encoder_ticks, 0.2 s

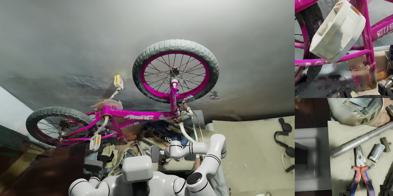R joints 40 86 -156 -108 -130 -60 177, 197 -116 59, 1 18 -98, 100 -6 0, 62. L joints 58 -98 126 126 153 12 -161, 231 220 165, 79 -14 -60, -19 -98 -1, 62. Camera -19 -33 1398, 45 -1 -89, -5 -100 -1
2505,3029,272,815,563,1366,4063,62,2713,929,3480,3483,3783,2189,221,62

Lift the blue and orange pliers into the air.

2501,3110,268,893,534,1362,4042,62,2713,929,3480,3483,3783,2189,221,62
